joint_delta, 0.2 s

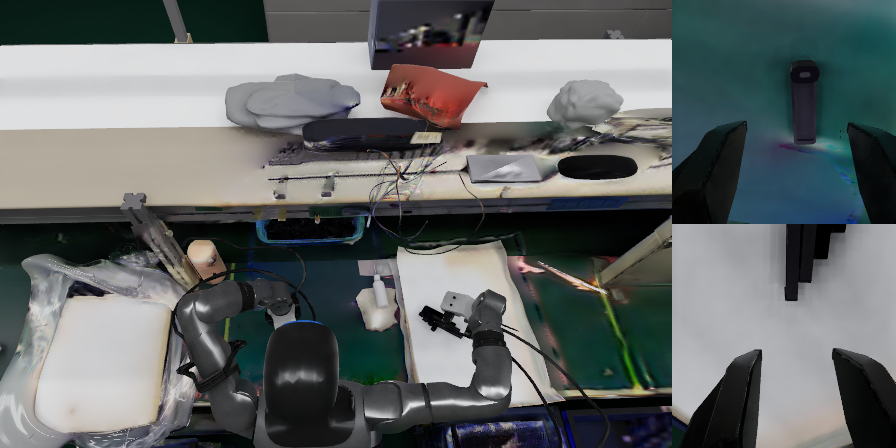R joints -4 -96 5 7 16 23 75, 185 -384 108, -2 -4 -100, 85 -53 0, 33. L joints -134 46 -135 -17 -17 -14 -43, 228 72 91, -1 0 -100, -21 98 1, 49. Camera -96 -29 1101, 51 -3 -86, -4 -100 1

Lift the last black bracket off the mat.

R500500500500500500500501 L524489496498505524514501
